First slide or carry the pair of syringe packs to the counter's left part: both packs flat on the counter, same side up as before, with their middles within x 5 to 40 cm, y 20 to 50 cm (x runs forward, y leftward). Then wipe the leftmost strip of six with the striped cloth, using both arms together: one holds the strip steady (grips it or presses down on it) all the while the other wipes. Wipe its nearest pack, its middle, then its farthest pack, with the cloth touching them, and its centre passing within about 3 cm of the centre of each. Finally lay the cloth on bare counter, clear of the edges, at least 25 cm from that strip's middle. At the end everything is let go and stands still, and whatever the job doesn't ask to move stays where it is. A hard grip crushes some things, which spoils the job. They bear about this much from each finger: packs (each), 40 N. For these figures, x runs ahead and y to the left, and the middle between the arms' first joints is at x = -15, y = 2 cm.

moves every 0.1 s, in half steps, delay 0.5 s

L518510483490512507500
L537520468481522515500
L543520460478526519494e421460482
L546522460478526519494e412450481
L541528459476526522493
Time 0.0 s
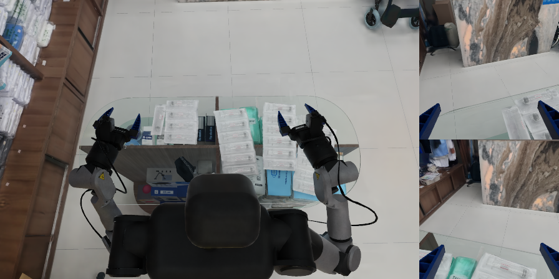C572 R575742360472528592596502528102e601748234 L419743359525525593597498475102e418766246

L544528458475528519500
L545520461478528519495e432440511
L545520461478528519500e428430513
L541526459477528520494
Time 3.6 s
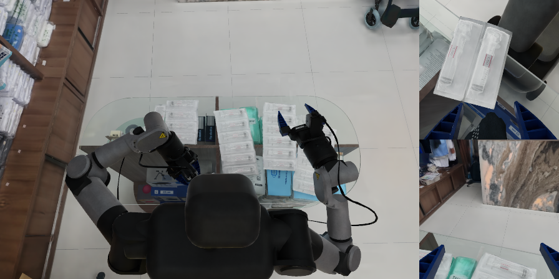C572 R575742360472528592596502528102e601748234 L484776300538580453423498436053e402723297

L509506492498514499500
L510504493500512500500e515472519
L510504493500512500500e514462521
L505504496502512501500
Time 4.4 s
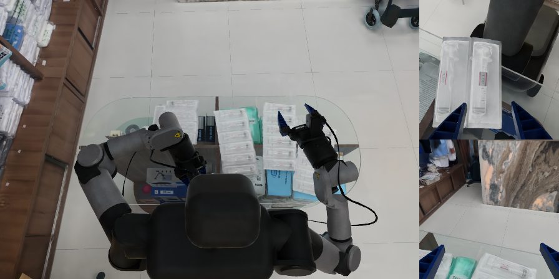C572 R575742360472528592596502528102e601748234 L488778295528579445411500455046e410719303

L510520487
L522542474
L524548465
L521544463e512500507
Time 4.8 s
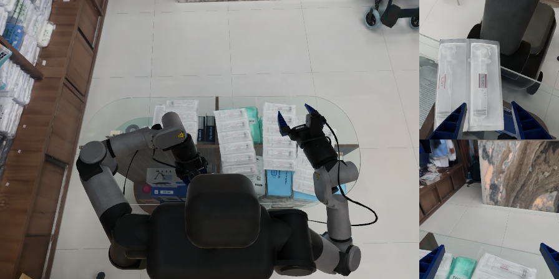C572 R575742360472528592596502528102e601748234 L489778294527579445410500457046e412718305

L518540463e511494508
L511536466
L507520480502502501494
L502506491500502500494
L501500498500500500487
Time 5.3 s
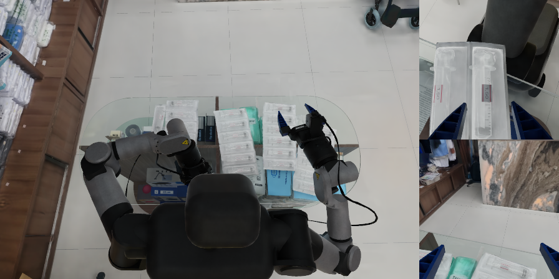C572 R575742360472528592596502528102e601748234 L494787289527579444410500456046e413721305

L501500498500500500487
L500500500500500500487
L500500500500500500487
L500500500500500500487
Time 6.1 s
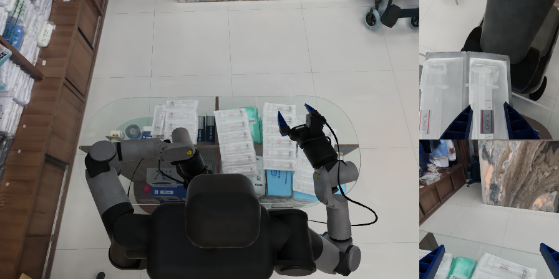C572 R575742360472528592596502528102e601748234 L495792285526579444410500457029e415721306

L496442515
L495442516
L497466510e495464506
L501488506e499476504
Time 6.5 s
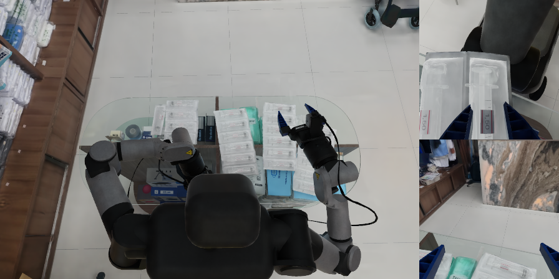C572 R575742360472528592596502528102e601748234 L495791284526579444410499457029e414720306

hold
hold
hold
L479486517500488500500
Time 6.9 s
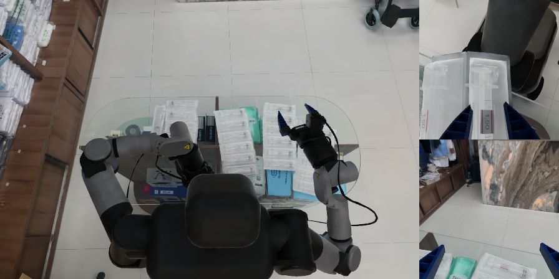C572 R575742360472528592596502528102e601748234 L495781286526579444410500457029e414716306

L460476533500474500500
L450482542500470500500
L449492541500472500500
L449498544500470500500
L449500544500470500500
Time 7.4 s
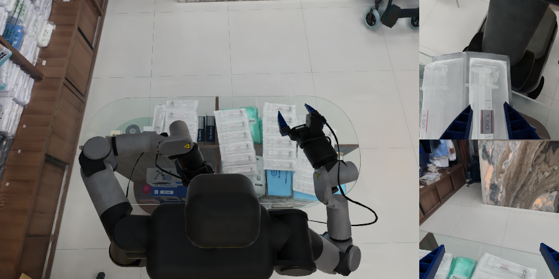C572 R575742360472528592596502528102e601748234 L494780287527579445410500456029e412713306

L446500544500470500500
L446500544500470500500
L448502546500470500500
L448502546500470500500
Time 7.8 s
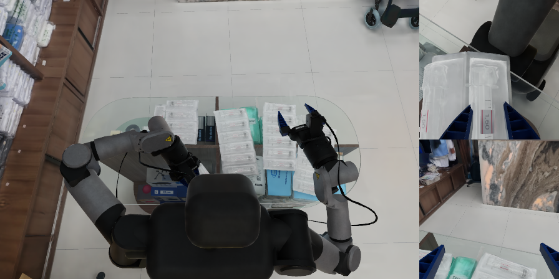C572 R575742360472528592596502528102e601748234 L483777297539579452423500437029e399708298

L446500544500470500500
L446500544500470500500
L446502544500470500500
L445502546500470500500
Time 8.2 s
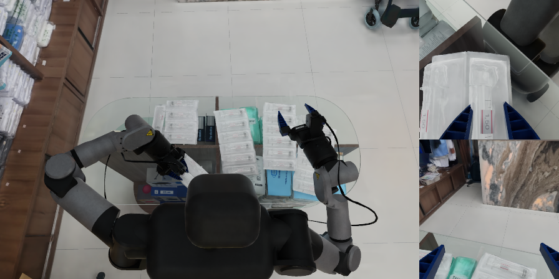C572 R575742360472528592596502528102e601748234 L473777305547579460435500424029e392705291

L445500546500470500500
L446500544500470500500
L446502544500470500500
L446502544500470500500
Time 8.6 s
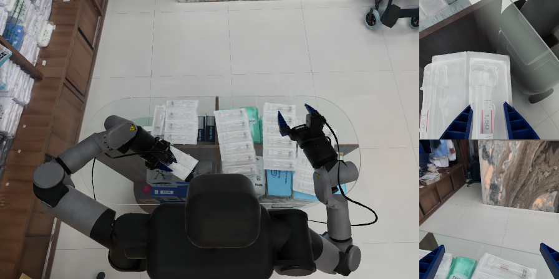C572 R575742360472528592596502528102e601748234 L461777316555579473455500411029e386702283

L445500546500470500500
L445500546500470500500
L445502546500470500500
L445502543500470500500
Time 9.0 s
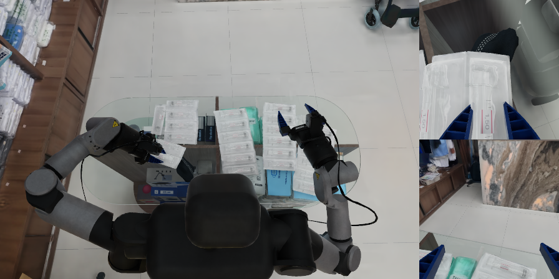C572 R575742360472528592596502528102e601748234 L450777325560579485475500403029e383700278

L443500545500470500500
L443500545500470500500
L445500546500470500500
L445502543500470500500
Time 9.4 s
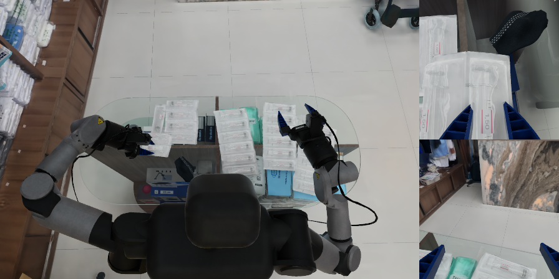C572 R575742360472528592596502528102e601748234 L440777334561579496494500400029e381699276

L445500543500470500500
L445500543500470500500
L443502545500470500500e500516500
L445504543500470500500e500518503
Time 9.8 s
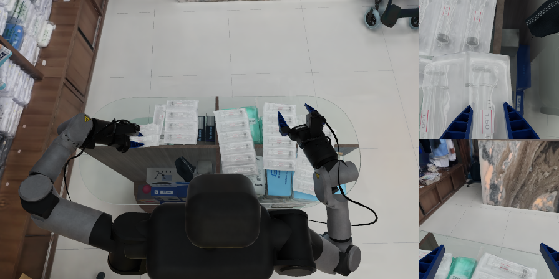C572 R575742360472528592596502528102e601748234 L429777343561579509515500401029e381699274

L450518540500474500500
L456528535500480500500
L475522519498488499500
L487528510
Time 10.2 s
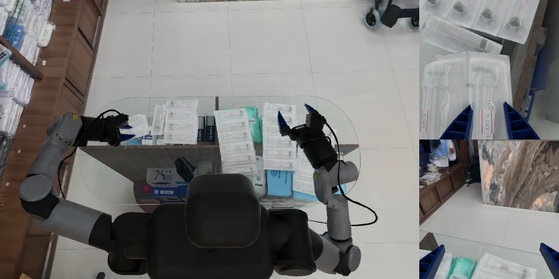C572 R575742360472528592596502528102e601748234 L417777352557579523536500407029e381700274

L492534507
L493534502
L493528502
L496518502
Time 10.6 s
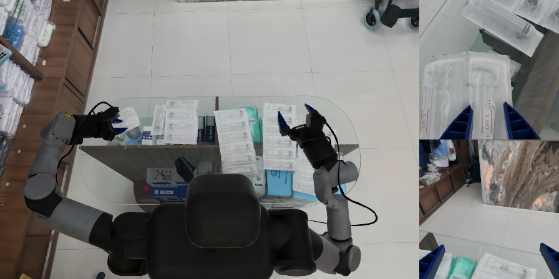C572 R575742360472528592596502528102e601748234 L407781360553579532552500414029e382705276

L498514499
L498514499
L500516497
L500516500
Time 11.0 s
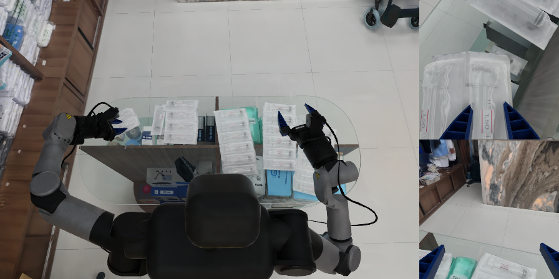C572 R575742360472528592596502528102e601748234 L405786362553579532552500415029e383708278

L500516500
L498516499
L498512499
L498506499500500500517
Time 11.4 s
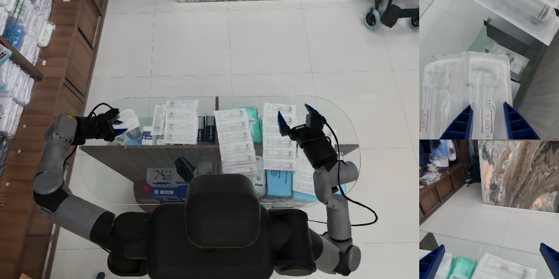C572 R575742360472528592596502528102e601748234 L405789362553579532552500414029e384710279

L498504499500500500517
L498502499500500500511
hold
hold
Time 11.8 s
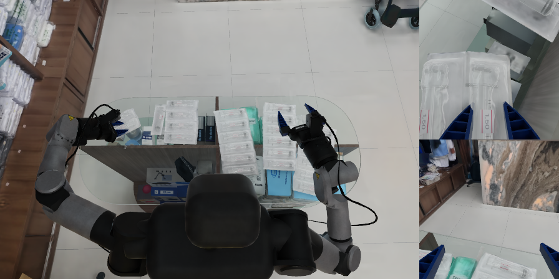C572 R575742360472528592596502528102e601748234 L405791362553579532552500414029e384711279

hold
hold
hold
hold
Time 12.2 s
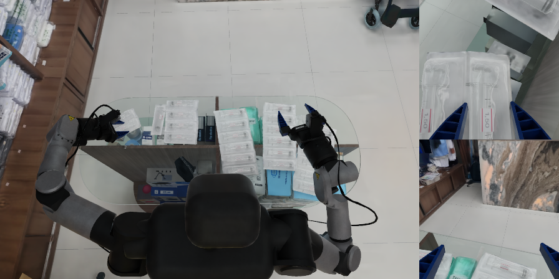C572 R575742360472528592596502528102e601748234 L405792362553579532552500414044e384711279

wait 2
L498472499
L495442496
L503432492502504504500
L515438487501510506500
L535464474502522511500
L548486466502530517500
R486514492498484496494 L559496459501532518500
R472530484496470492494 L559496462504530518500
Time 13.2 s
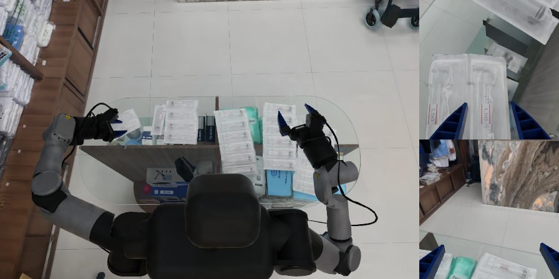C572 R575742360472528592596502528102e601748234 L405783360553579532551500414044e383707277

R478542483493466490491 L559496462504532518500
R475542483493466492493 L557498461502532517500
R477540485493466492490 L559496462502532517500
R471540483493466492493 L557496461502532517500
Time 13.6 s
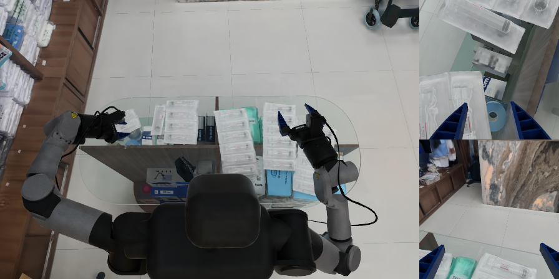C572 R573743359467528590594501534100e603746234 L414779354549584523534505406044e381700275

R472536484494466491491 L559496462502532517500e504504508
R469536484494464491494 L559498462502532517500e505508514
R472534487494464491491 L562498462503532515500
R471536485493466492493 L559496462503532515500
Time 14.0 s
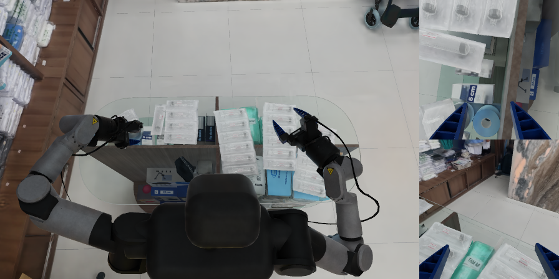C572 R567751355447534578582497557089e608741236 L427779346543589514511510401044e381697275

R471534485493466492490 L561496463503532515500
R469534484494464491493 L561498463504532518500
R468534486494464491491 L561498463504532518500
R468534486493464492493 L561496463502532517500
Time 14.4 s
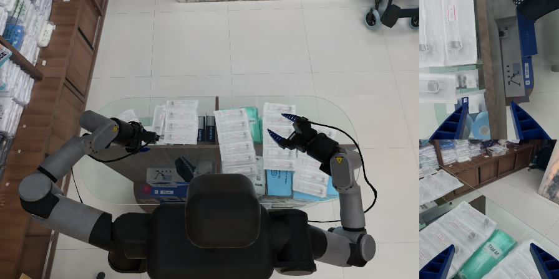C572 R560759351431541560564494577078e610739244 L439779337534594506488511401044e383697278

R469534484496464492491 L558496464502532517500
R469532484496464492493e504470561 L559496465503532515500
R480518493496480495500e512464537 L536498479503520510500
R488520493495482494493 L532498481504518508500
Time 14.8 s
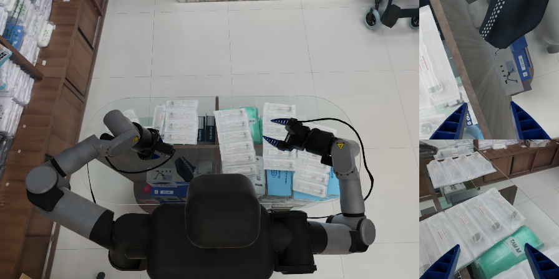C572 R554766347421548538541495591067e611738255 L451779329523597502465510407044e387699285

R482524487496476495494 L533498480503518512500
R479520491496478495500 L538498476503520510500e544474538
R488512496498488496500e506472525 L520498490502512504500e527462521
R490508497500490497494e510466520 L512498491501510506500
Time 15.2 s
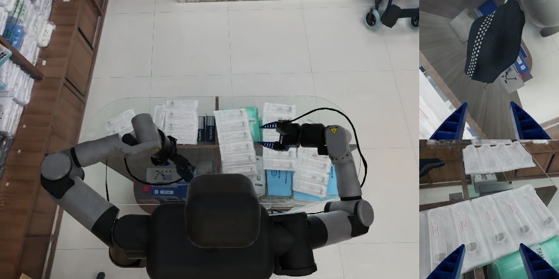C572 R548772344417553519520496598058e610735266 L462778322513599499446506416044e395700294

R498516493498490493494 L516498489502510507500
R492512494497490498500 L518498489502510507500
R492508497498490499500 L513498492501508506500e526470515
R492508497498492499500e501478518 L512500494502508504500e524464511
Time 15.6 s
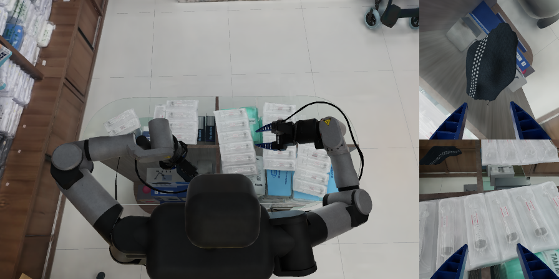C572 R545775341417555506506497600052e609732273 L468778318507600499437504422044e401698300

R492506497500492497500e505472516 L508498496502506504500
R500512497499494494500 L509498494502506504500
R496508499498494499500 L509498494502506504500
R497506498 L506500495e518474506
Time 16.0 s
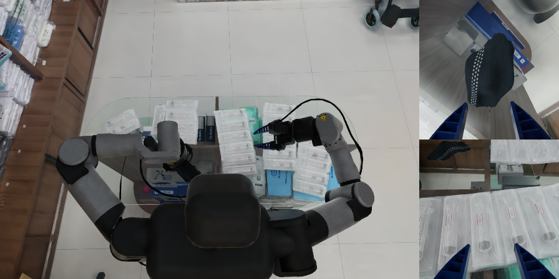C572 R544778340418557499498499600047e609728277 L472778316503600499432501427044e406696303

R496502499e502486507 Le512474501
Re504484505
R503502500
hold
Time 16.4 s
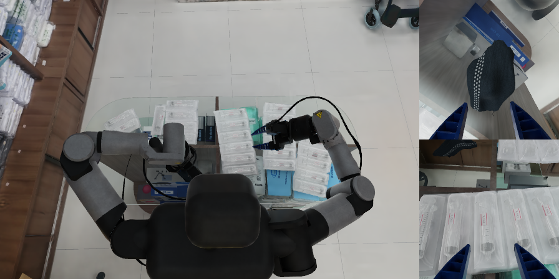C572 R543779340419558496494499600047e609726279 L473778315501600500429501429044e409692305

hold
hold
hold
R495526496501496498500 L498520499500502500500
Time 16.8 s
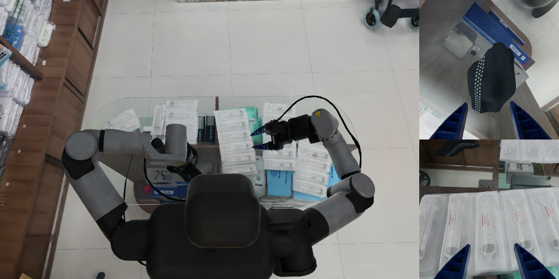C572 R542780339419558494493500600047e609725281 L474778314500600500428500430044e411689305

R488554493503494500500 L494542498
R483562492 L494552495
R484556495 L496548495
R492534497497500500492e492506507 L498526499499500502492
R497512498497500500492e499494504 L498508499499500502492
R503502502500500497484 L499502502500500500484
R502500501500502500484 L500502500500500500484
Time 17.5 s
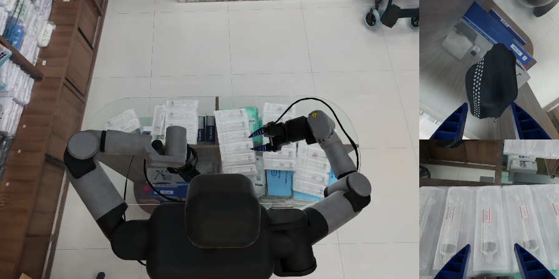C572 R540788339419559493490498599047e607727282 L473785314500600501428501431044e411692306

R500502500500502500484 L500502500500500500484
R501502498500500500484 L499502502500500500484
R502500501500500500484 L500500500500500500487
R500500500500500500484 L502500501500500500489
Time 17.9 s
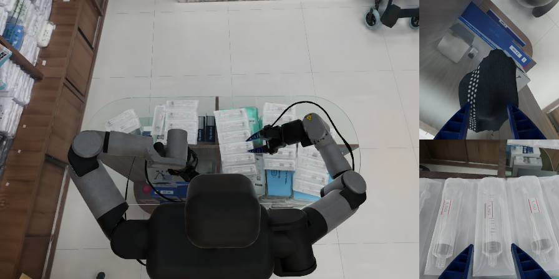C572 R539792338419559492490499599035e606729282 L473788314500600500428500431033e412694307

R500500500500500500492 L502500501500500500494
R500500500500500500492 L500500500500500500494
R500500500500500500492 L500500500500500500494
hold
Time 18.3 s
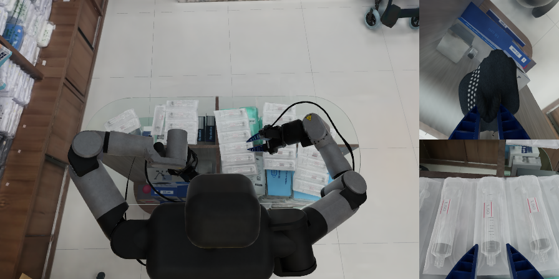C572 R539792338419559493490499599029e606729282 L473788314500600500428500431015e412694307

L500478500
L500460500
L502456504e499460492
L500474503e502468494
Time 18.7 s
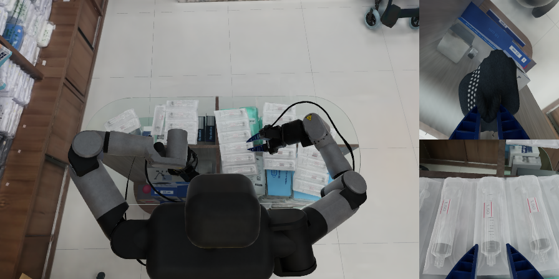C572 R539792338419559493490499599029e606729282 L473788314500600500428500431015e412694306

L499480502
Re506484505 L498480499
Re505482506 L500478500
R503502500 L500480500
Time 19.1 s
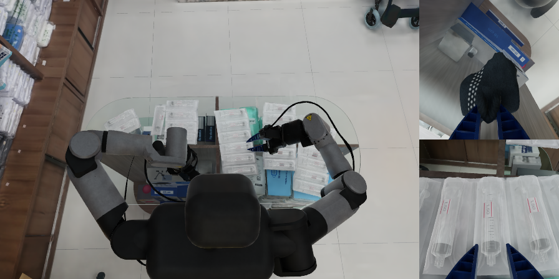C572 R539792338419559493490499599029e606729282 L473783314500600500428500431015e411692306

L500484500
L499484502e502474494
L500484500e503472492
L499484502
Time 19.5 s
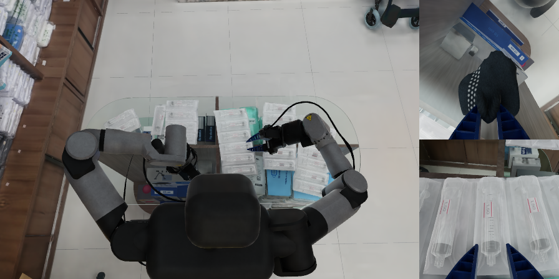C572 R539792338419558493490499600029e606728283 L473779314500600500428500431015e411687305

L500490500
L500496500
Re502488504
Re502490504
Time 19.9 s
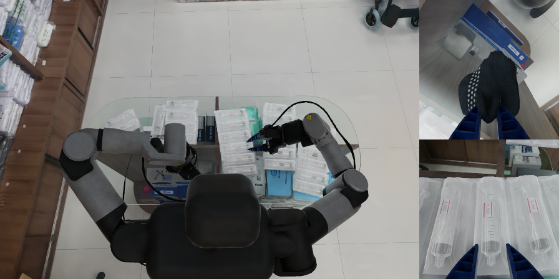C572 R539792338419559493490499600029e606727283 L473775314500600500428500431015e411684304

hold
hold
hold
hold
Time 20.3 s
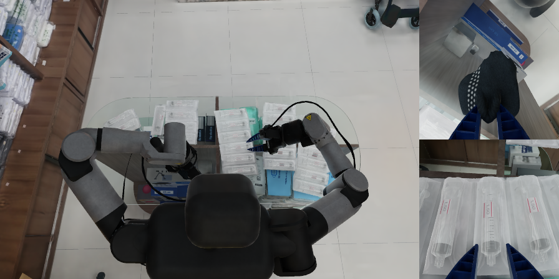C572 R539792338419558493490499600029e606727283 L473775314500600500428500431015e412682304

hold
hold
hold
hold
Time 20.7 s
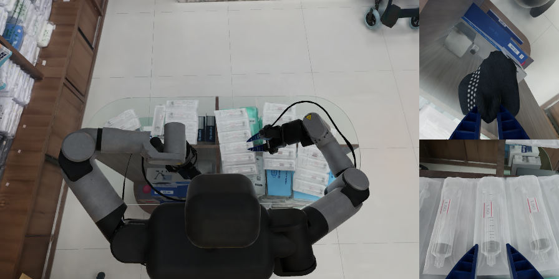C572 R539792338419559493490499599029e607726284 L473774314500600500428500431015e412682304

L524498495500484497490
L548496489499468492490
L563496490500466490490
L560496490499466492490
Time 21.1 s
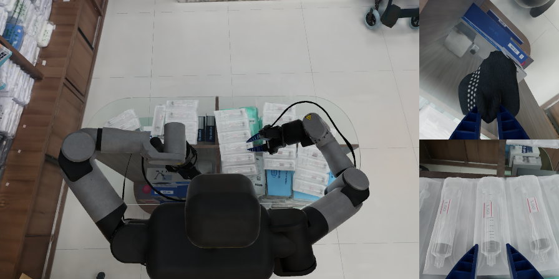C572 R539792338419559492490499599029e607726284 L473774314500600500428500431015e412682304

L563496490499464492490
L563496490499464492490
L561496489499466492490
L560496490500464493490
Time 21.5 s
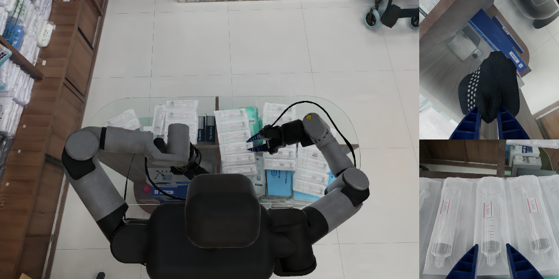C572 R539792338419559493490499599029e607726284 L481774312504600500443502418015e416682306

L562496492500464493490
L564496491500466490490
L562496492500466490490e542512511
L560496490500466493490e544514511
